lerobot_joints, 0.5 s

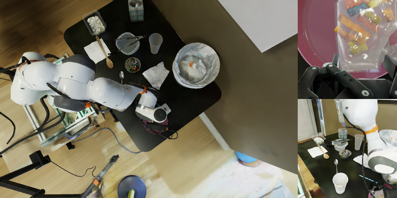R joints -40 50 -6 -100 10 148 -101, 447 -461 17, 0 3 -100, -75 67 2, 79. Camera 383 -440 1104, 8 10 -99, 86 -52 2
{"j1.pos": -40.4, "j2.pos": 50.1, "j3.pos": -5.8, "j4.pos": -99.6, "j5.pos": 10.0, "j6.pos": 148.2, "j7.pos": -101.3, "grip.pos": 89}

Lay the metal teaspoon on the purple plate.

{"j1.pos": -34.7, "j2.pos": 32.4, "j3.pos": -5.8, "j4.pos": -123.1, "j5.pos": 10.5, "j6.pos": 155.7, "j7.pos": -100.0, "grip.pos": 28}
